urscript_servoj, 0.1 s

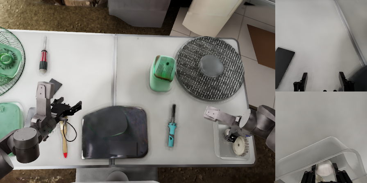R joints 31 92 -72 -112 17 45 37, 229 -467 30, -2 -16 -99, 87 -50 7, 37. L joints 17 58 31 -127 -66 22 32, 347 183 67, 65 -29 -70, -24 -96 17, 70. Camera 147 -15 878, 29 -8 -95, -1 -100 8
servoj([0.5393, 1.6095, -1.2604, -1.9500, 0.3050, 0.7939, 0.6401]) # right
rq_move(120) # right
servoj([0.2897, 1.0048, 0.5324, -2.2124, -1.1440, 0.3849, 0.5611]) # left
rq_move(0) # left

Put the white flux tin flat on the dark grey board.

servoj([0.5389, 1.6101, -1.2609, -1.9424, 0.3054, 0.7979, 0.6381]) # right
rq_move(163) # right
rq_move(1) # left
